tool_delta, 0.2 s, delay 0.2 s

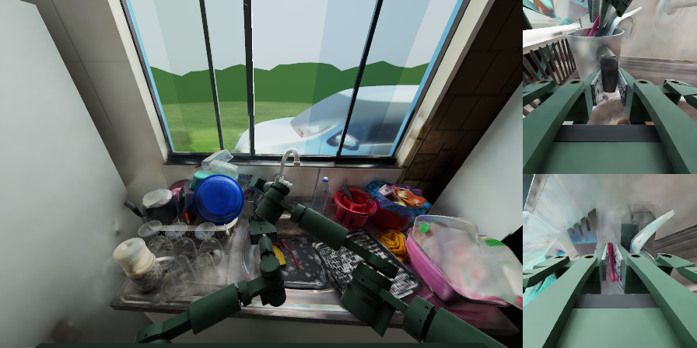R -51 498 673, -33 55 76, 81 58 -7, 12. L -16 562 564, -11 34 93, 99 0 12, 23. Base. Camera 631, 0 53 85, 100 0 0

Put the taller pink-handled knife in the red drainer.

R500500500500500500488 L500500500500500500495 B500500500
